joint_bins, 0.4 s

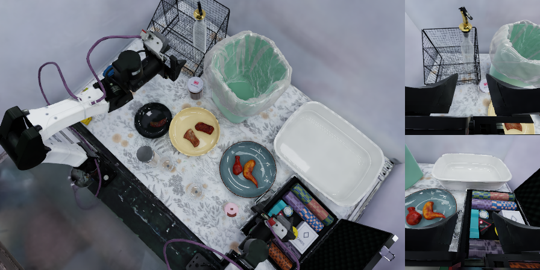R joints 1 81 4 69 5 -5, 327 -319 89, 98 -8 -16, -7 -99 11, 91. L joints -7 84 55 19 -5 -1, 467 268 248, 99 -1 -16, -1 -100 0, 71. Camera 188 -95 963, 18 16 -97, 66 -75 0

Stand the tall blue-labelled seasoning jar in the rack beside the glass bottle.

128 128 128 128 128 128 253 123 92 101 118 142 130 216
